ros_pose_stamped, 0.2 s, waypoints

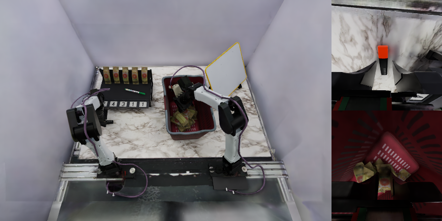R 364 -74 54, 22 30 -93, 71 -70 -6, 31. L 298 417 16, -2 33 -94, 100 8 1, 49. Camera -170 39 957, 50 -1 -87, -1 -100 0
right_pose: {position: {x: 0.3641, y: -0.0739, z: 0.0536}, orientation: {x: -0.909, y: -0.371, z: -0.163, w: 0.101}}
right_gripper: {position: 0.0314}
left_pose: {position: {x: 0.2980, y: 0.4172, z: 0.0163}, orientation: {x: -0.667, y: -0.726, z: -0.117, w: 0.121}}
left_gripper: {position: 0.0494}

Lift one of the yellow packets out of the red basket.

right_pose: {position: {x: 0.3530, y: -0.0853, z: 0.0933}, orientation: {x: -0.909, y: -0.370, z: -0.165, w: 0.101}}
right_gripper: {position: 0.0264}
left_pose: {position: {x: 0.2923, y: 0.3989, z: 0.0755}, orientation: {x: -0.683, y: -0.716, z: -0.085, w: 0.115}}
left_gripper: {position: 0.0499}
